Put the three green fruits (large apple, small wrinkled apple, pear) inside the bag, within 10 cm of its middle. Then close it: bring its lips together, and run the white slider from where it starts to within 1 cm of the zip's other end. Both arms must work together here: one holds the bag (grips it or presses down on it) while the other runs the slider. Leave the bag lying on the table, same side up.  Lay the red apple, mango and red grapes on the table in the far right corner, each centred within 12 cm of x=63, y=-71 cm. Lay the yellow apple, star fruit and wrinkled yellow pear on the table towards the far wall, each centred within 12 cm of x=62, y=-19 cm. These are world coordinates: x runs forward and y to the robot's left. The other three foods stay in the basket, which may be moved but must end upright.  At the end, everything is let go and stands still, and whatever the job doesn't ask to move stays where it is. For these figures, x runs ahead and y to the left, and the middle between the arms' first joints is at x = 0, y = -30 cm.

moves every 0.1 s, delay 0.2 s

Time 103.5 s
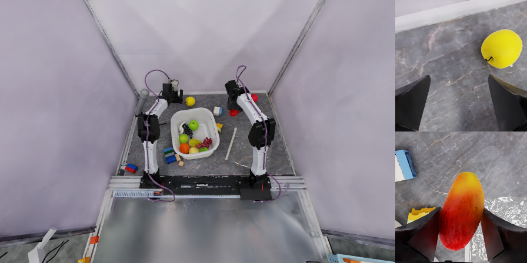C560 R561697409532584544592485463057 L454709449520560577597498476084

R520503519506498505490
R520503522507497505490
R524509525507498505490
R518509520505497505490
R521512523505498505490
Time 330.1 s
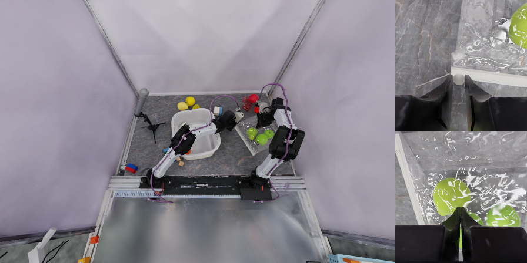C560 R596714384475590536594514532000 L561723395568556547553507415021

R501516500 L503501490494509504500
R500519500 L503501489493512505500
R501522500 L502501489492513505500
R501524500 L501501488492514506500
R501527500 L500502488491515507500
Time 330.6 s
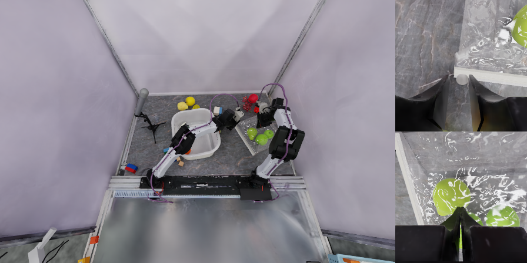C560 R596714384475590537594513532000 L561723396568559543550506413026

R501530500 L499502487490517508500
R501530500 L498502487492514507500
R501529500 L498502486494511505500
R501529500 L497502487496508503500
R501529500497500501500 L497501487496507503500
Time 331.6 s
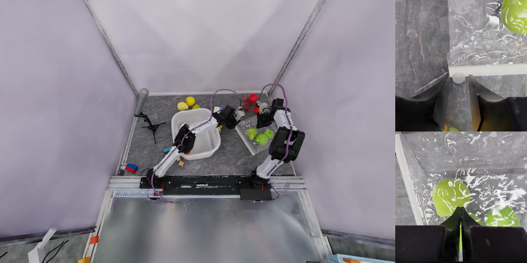C560 R596714384475589538594512532000 L561725394569567527535501406026

R501529500497500501500 L502493497
R501529500497500501500 L504488503502500497500
R501530500497500501500 L505486505503499496500
R501530500497500501500 L505486505504499496500
R501530500497499501500 L505486505504499497500
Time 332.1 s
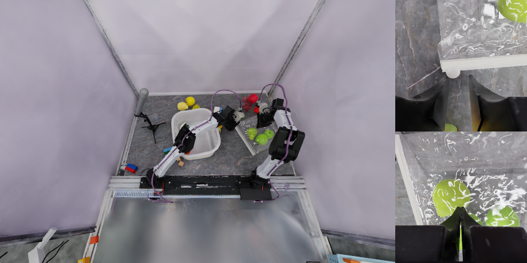C560 R596714384475589538594512532000 L560728391567571521533497406026

R501530500497499501500 L505487505504499497500
R501529500497500501500 L505487505504499497500
R500529500497500501500 L505487505503499497500
R501530500497500501500 L505487505503499497500
R501530500497499501500 L505488505503499497500
R501529500497499500500 L504488504503499497500
R501530500497500501500 L504489503503499497500
R501529499497500501500 L500495500
R501530499496500501500 L500495499
R500530499496499501500 L499496499
R500529499496499500500 L498500497
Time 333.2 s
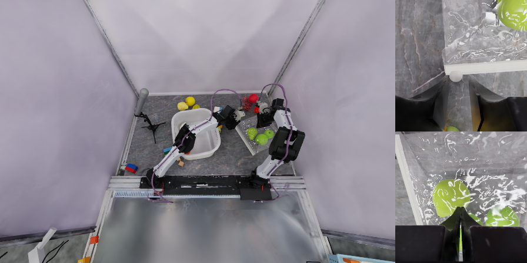C560 R596714384475589539594512532000 L561725393569568524533500406026

R501529499496500500500 L495506496497500503500
R501529499496500501500 L493513496496500504500
R501530499496500501500 L492516496496500505500
R501529499496499500500 L493515496496500504500
R501529499496499500500 L494514497497500504500
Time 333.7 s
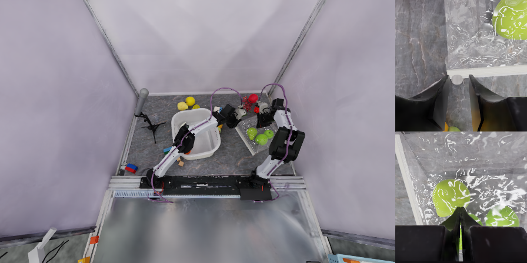C560 R596714384475589539594512532000 L563721394571565526533501406026

R501529499496499500500 L495513498497500503500
R501530499496500501500 L496511499498500502500
R501530499496500501500 L498510500
R501529499496500500500 L499508500
R501529499496499500500 L499506501
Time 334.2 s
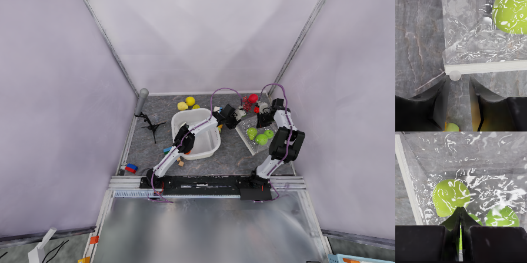C560 R596714384475589539594512532000 L561723393570568524533500406026

R501530499496499500500 L500506501
R501529499496499500500 L500506501
R501530499496500500500 L501505500
R501529499496500501500 L501504500
R501530499496500501500 L501505500
R501530499496499500500 L501504500
R501529499496499500500 L501504500
R501529499496499500500 L501504500
R501529499496500500500 L501503500
R501530499496500500500 L500502500
R501530499496500500500
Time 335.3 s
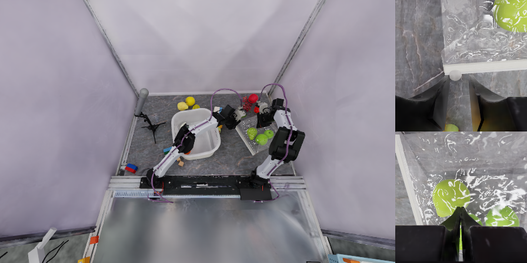C560 R596714384475589539594512532000 L561724392569568524533500406026

R501530499496499500500 L501496500
R501529499496499500500 L501495500
R501529499496499500500 L501495500
R501531499496500500500 L500496502
R501534499496500500500 L499497504
R501535499496500500500 L499499504
R501537499496499500500 L500501503
R501536499496499500500 L500501502
R501536499496499501500 L500501502
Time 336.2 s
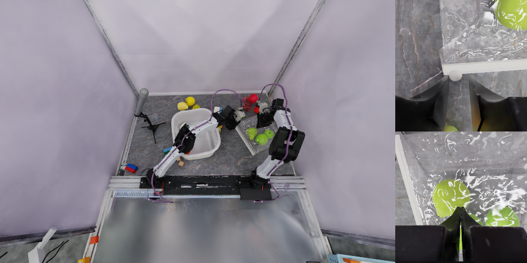C560 R596714384475589539594512532000 L561726392569569524533499406026

R501536499496500501500 L500501502
R501536499496500501500 L499500502
R501536499496499500500 L499500503
R501536499496499500500 L499500502
R501536499496499500500 L499500502
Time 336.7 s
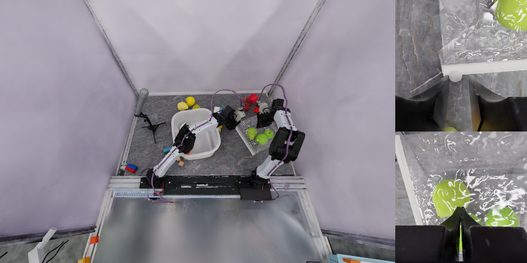C560 R596714384475588540594512532000 L561726392569568523533499406026

R501536499496499500500 L499501502
R501536499495499501500 L499500502
R501536499495499501500 L499500502
R501536499495499501500 L499501502
R501536499495499501500 L499501502
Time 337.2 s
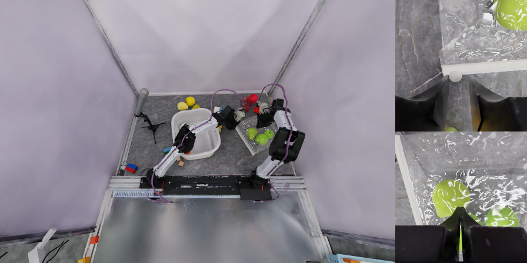C560 R596714384475588540594512532000 L561726392570568523532499405026

R501536499495499501500 L499501502
R501536499495499501500
R501536499495499501500
R501536499495499501500
R501536499495499501500
R501536499495499501500 L499500501500499500500
R501536499495499501500 L499500501500498501500
R501536499495499501500 L499500501500498501483
R501536499495499500500 L499499501500498500483
R501536499495499500500 L499499500500498500487
R501536499495499501500 L499499500500498500494
R501536499495499501500 L500499500500499500495
R501536499495499500500 L500499499500499500495
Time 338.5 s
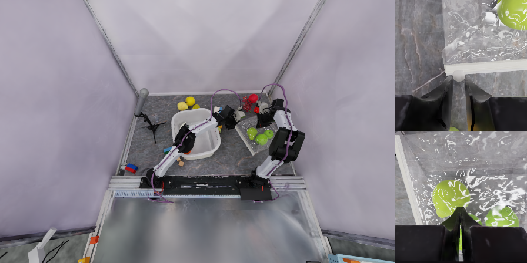C560 R596714384475588540594512532000 L561726393569568524533499406015

R501536499495499500500
R501536499495499500500
R501536499495499500500
R501536499495499500500
R501536499495499500500
R501536499495499501500
R501536499495499500500
R501536499495499500500
R501536499495499500500 L500498496
R501536499495499500500 L501496493
R501536499495499500500 L503497487
R501536499495499500500 L505497482
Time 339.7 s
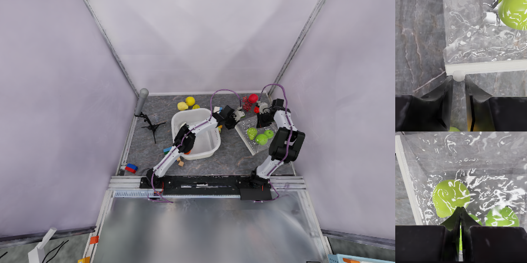C560 R596714384475588540594512532000 L561726393569568524533500406015

R501536499495499500500 L503497485
R501536499495499500500 L505497481
R501536499495499500500 L506497478498499502490
R501536499495499500500 L507497476497499502490
R501536499495499500500 L506497478497499502504
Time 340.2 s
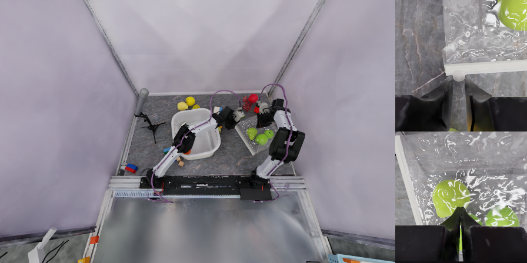C560 R596714384475588540594512532000 L561726393570566526534500406015

R501536499495499500500 L506497478497499502500
R501536499495499500500 L506497478497500502500
R501536499495499500500 L507497476498500502500
R501536499495499500500 L508497475
R501536499495499500500 L507497477
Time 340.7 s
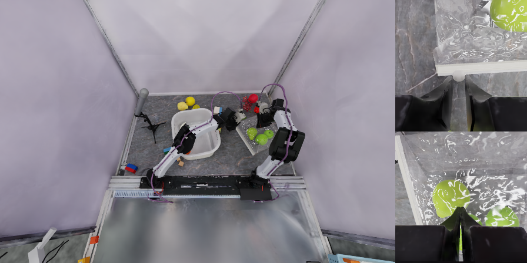C560 R596714384475588540594512532000 L562726390570567526534500406015

R501536499495499500500 L505497481
R501536499495499500500 L504496484
R501536499495499500500 L503496485
R501536499495499500500 L503497485
R501536499495499500500 L503497485
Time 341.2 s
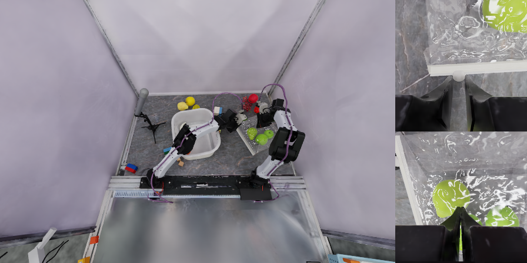C560 R596714384475588540594512532000 L563726388570567526535501406015

R501536499495499500500 L503497485
R501536499495499500500 L503497485
R501536499495499500500 L503497485
R501536499495499500500 L503497485
R501536499495499500500 L503496485
R501536499495499500500 L509496473
R501536499495499500500 L514496460
R501536499495499500500 L519496448
R501536498495499501500 L522496442
R501536499495499500500 L521496442497500501500
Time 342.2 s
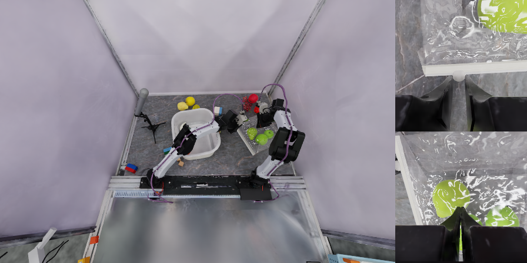C560 R596714384475588540594512532000 L564726385569567526535501406015

R501536498495499500500 L521496444
R501536499495499500500 L520496445
R501536499495499500500 L520495445
R501536499495499500500 L520495445
R501536499495499500500 L520495445
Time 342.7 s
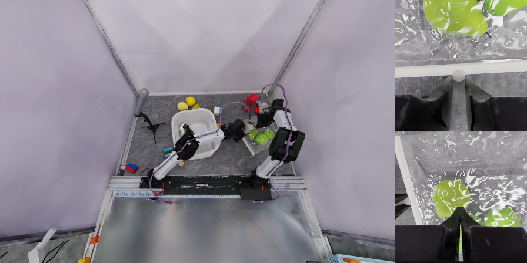C560 R596714384475588540594512532000 L572726368569568526535501406015

R501536498495499501500 L520495445
R501536499495499500500 L519495446
R501536498495499500500 L518495448
R501536498495499500500 L517494452
R501536498495499500500 L514495460
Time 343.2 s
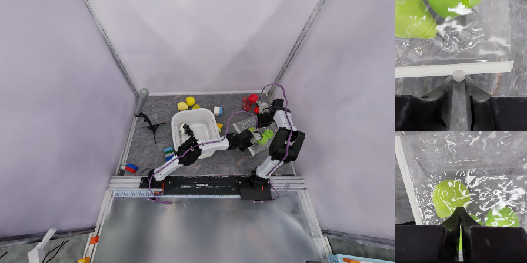C560 R596714384475588540594512532000 L578726351569568526535501406015

R501536498495499500500 L512494466
R501536498495499500500 L510494470
R501536498495499500500 L509494473
R501536498495499500500 L508494475
R501536498495499500500 L507494478
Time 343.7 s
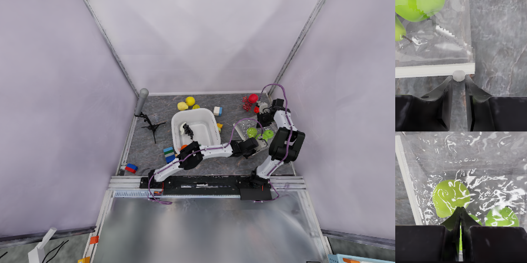C560 R596714384475588540594512532000 L583726341569567526534501406015

R501536498495499500500 L506495480
R501536498495499500500 L506494479
R501536498495500500500 L508494476
R501536498495500500500 L509494473
R501536498495499500500 L509494473
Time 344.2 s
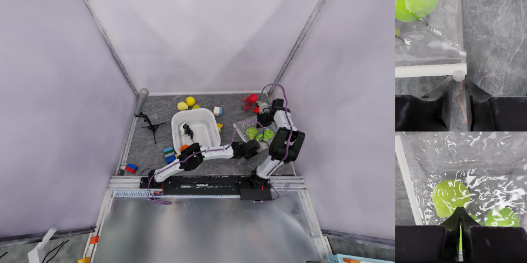C560 R596714384475588540594512532000 L583726339569568527535501406015

R501536498495499500500 L508494474
R501536498495499500500 L507494474497502500500
R501536498495499500500 L507494474497502500500
R501536498495499500500 L507494474497502500500
R501536498495499500500 L506494475497503499500
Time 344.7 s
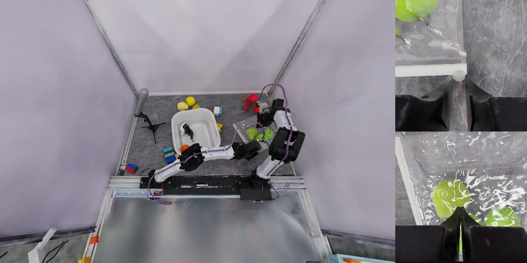C560 R596714384475588540594512532000 L584726339568568529537502407015

R501537498495499500500 L506494476496504499490
R501537498495499500500 L506494476496505498490
R501536498495499500500 L506494476496505498504
R501536498495499500500 L506494476496505499500
R501536498495499500500 L506495476496506499500
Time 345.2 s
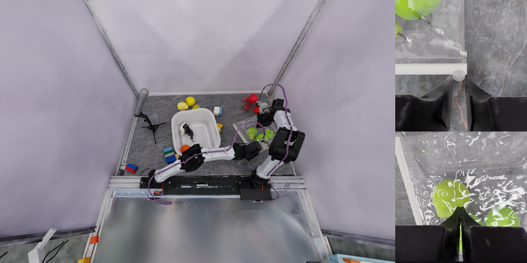C560 R596714385475588540594512532000 L584726339566568532540503409015

R501536498495499500500 L506494476496506498500
R501536498495499500500 L506495476496506498500
R501536498495499500500 L506495476496506498500
R501537498495499500500 L504497484496506498522
R501537498495499500500 L502499493496506498522
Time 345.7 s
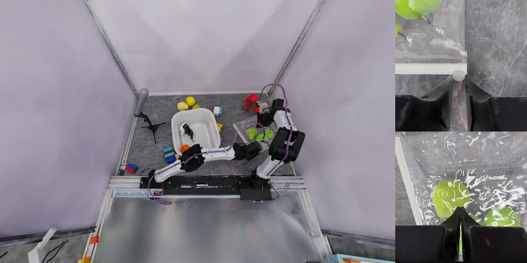C560 R596714385475588540594512532000 L584726339566568532541504409015

R501536498495499500500 L502499493496506498518
R501536498495499500500 L500499501497505499500
R501536498495499500500 L491489496497504499500
R501536498495499500500 L483479491497504499500
R501514497495499500500 L475466494497504499500
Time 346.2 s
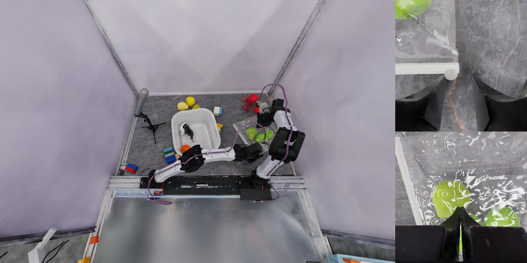C560 R596714385475588540594512532000 L585726336567568530539502408037

R501491497495499500500 L472450502498503498500
R501469497495499500500 L475428517501501495500
R501471497495499500500 L480437525502499494500
R501455497 L477438528502498496500
R500472493497499499500 L479462529502498499500
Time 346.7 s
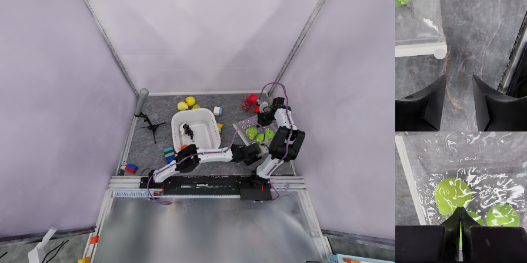C560 R596710385474589538594514531000 L579718329568570522533498406037

R499483491497499499500 L480478529502497502500
R500497492497499499500 L485483528503497501500
R500501493 L489481525504498499500
R501500496 L492478525504498497500
R502500498 L493477525504498497500
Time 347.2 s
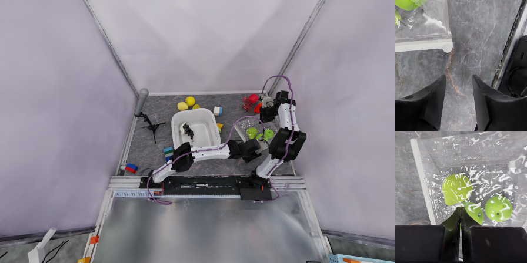C560 R596701385474589536594515531000 L575711330567571521533497406037

R502500500 L494478523504498497500
R502500500 L495480517503499497500
L499486508502500497500
L501494500
L502502496
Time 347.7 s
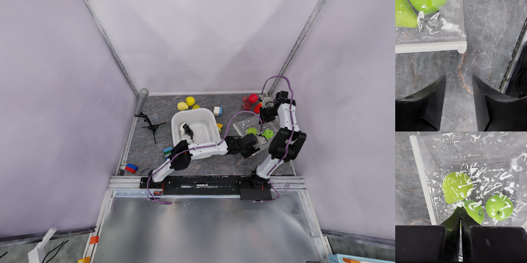C560 R596701384474590535594514532000 L573706337568569525535499406037

L502507496
L502507497
L501507499
L501507499
L501507499
L501507499
L500508500
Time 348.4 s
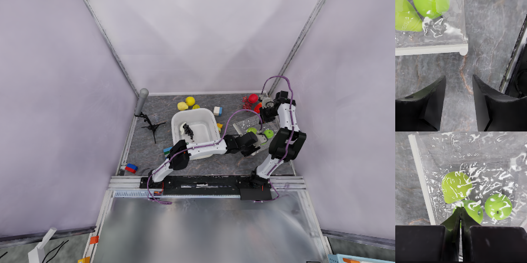C560 R596701384475590535594514532000 L573703337569567525535499406037

L499508499
L499508500
L499508499
L499507500
L499507499
L499506499
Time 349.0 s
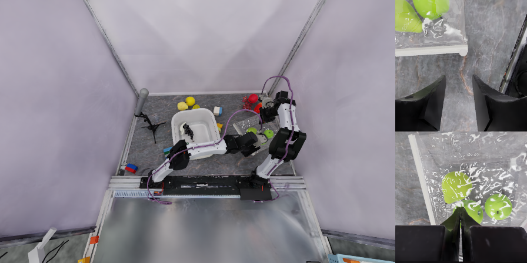C560 R596701384475590535594514532000 L574703337570567525535499406037

L499506499
L500504500
L500504500
L500503500
hold
hold
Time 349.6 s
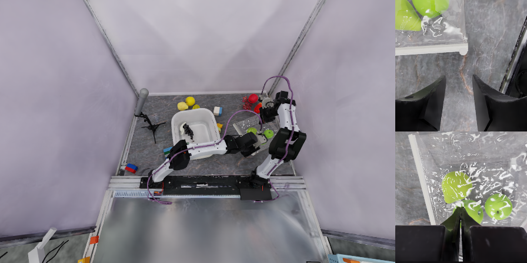C560 R596701384475590535594514532000 L573705337569568525535499406037

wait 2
R500500500500500500540
R500500500500500500540
R500500500500500500540
R500500500500500500540
R500500500500500500539
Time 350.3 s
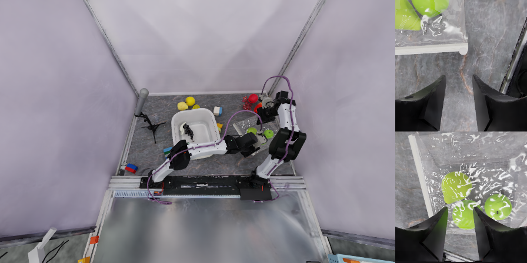C560 R596701384475590535594514532040 L573705337569568525535499406037

R500500500500500500526
hold
hold
hold
hold
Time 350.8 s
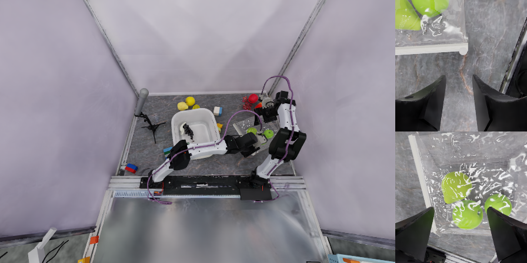C560 R596701384475590535594514532080 L573705337569568525535499406037

hold
hold
hold
hold
hold
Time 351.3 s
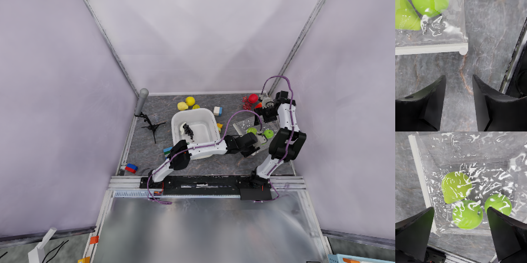C560 R596701384475590535594514532080 L573705337569568525535499406037

hold
hold
hold
hold
hold
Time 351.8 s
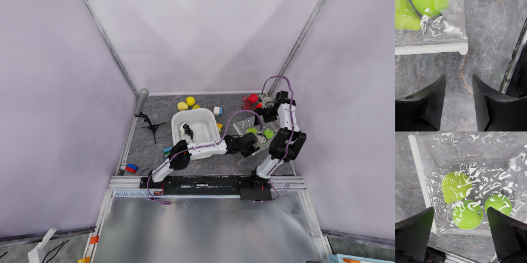C560 R596701384475590535594514532080 L573705337569568525535499406037

done
